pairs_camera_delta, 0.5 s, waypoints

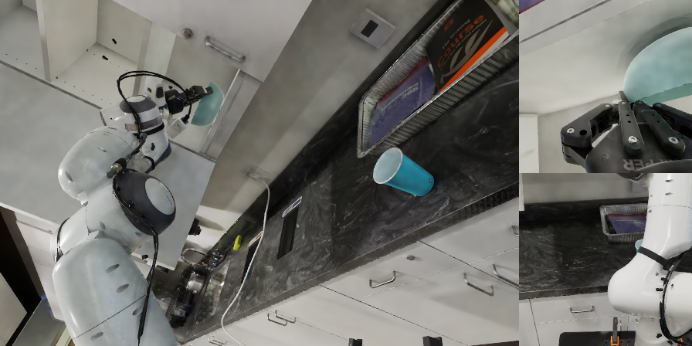R -172 -273 1045, 74 -39 54, -52 16 84, 6. Camera 541, -88 -42 -21

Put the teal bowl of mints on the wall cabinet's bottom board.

position x=+1 y=-4 z=+3 rotation rx=+0.7 ry=-0.5 rz=+0.0 grip=-6
